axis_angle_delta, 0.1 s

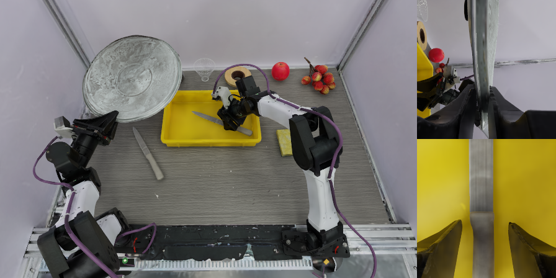R 442 -32 25, 25 58 -78, 91 -41 -1, 48. L 304 325 251, 97 -23 9, -8 4 100, 8. Camera -115 2 853, 50 5 -87, 5 -100 -3

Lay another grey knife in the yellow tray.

right position: 0.2 0.2 0.0; rotation: 0.92 -0.38 0.01 0.7; gripper: 4.8
left position: 0.0 0.0 0.0; rotation: -0.27 0.22 0.94 0.2; gripper: 0.0
